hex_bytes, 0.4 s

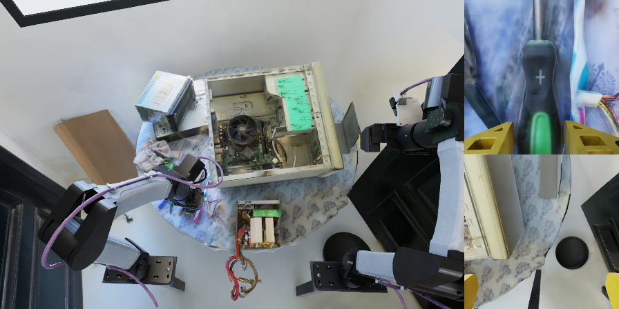R 382 550 367, -1 89 46, 100 2 -2, 93. L -145 838 323, 10 98 15, 97 -7 -23, 32. Camera 861, -1 85 52, 100 1 0

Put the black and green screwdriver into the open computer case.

8008008008008008000008B28305038048797FCBB4
